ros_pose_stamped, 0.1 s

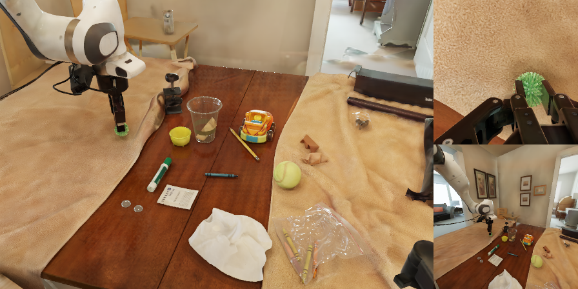R 578 231 44, -1 2 -100, 63 77 1, 24. Camera -34 -444 595, 70 41 -58, 51 -86 0
pose: {position: {x: 0.5782, y: 0.2311, z: 0.0438}, orientation: {x: -0.335, y: -0.942, z: -0.010, w: 0.008}}
gripper: {position: 0.0236}

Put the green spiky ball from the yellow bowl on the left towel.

pose: {position: {x: 0.5811, y: 0.2298, z: 0.0414}, orientation: {x: -0.343, y: -0.939, z: 0.002, w: 0.001}}
gripper: {position: 0.0055}
